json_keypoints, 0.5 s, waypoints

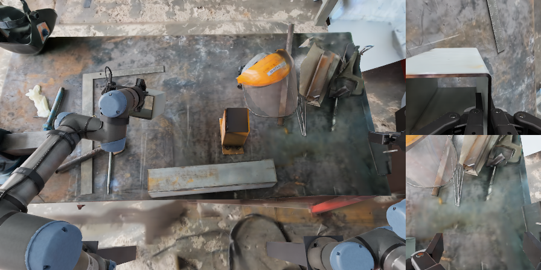R 367 -567 423, 48 -1 -88, -3 -100 0, 88. L 632 213 224, 56 -13 -82, 80 -18 58, 5. Camera 81 -9 1226, 34 -1 -94, -2 -100 0
{"right": {"points": [309.4, -565.8, 528.4, 368.6, -513.4, 423.3, 365.7, -621.0, 423.1]}, "left": {"points": [564.7, 229.1, 322.1, 642.1, 211.1, 231.3, 622.2, 215.7, 216.9]}}

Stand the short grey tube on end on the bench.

{"left": {"points": [604.5, 156.7, 342.9, 630.8, 151.7, 225.5, 611.1, 155.6, 222.6]}}
